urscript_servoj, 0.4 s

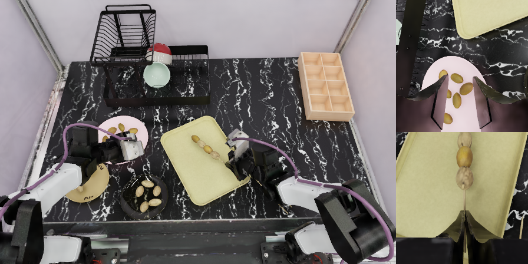R joints 23 78 19 27 -18 -8, 279 -129 62, 62 61 -50, 69 -73 -4, 2. L joints -10 78 35 3 37 65, 334 174 114, 51 -70 -50, -82 -21 -54, 34. Camera -151 -25 956, 53 -1 -85, -4 -100 -1
servoj([0.4033, 1.3578, 0.3359, 0.4649, -0.3169, -0.1442]) # right
rq_move(250) # right
servoj([-0.1680, 1.3586, 0.6115, 0.0556, 0.6530, 1.1293]) # left
rq_move(157) # left

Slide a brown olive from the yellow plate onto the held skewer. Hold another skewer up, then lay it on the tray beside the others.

servoj([0.4765, 1.5385, 0.1899, 0.8945, 0.0285, 0.0108]) # right
rq_move(255) # right
servoj([0.2831, 1.4091, 0.7534, -0.5320, 0.6297, 1.1030]) # left
rq_move(154) # left
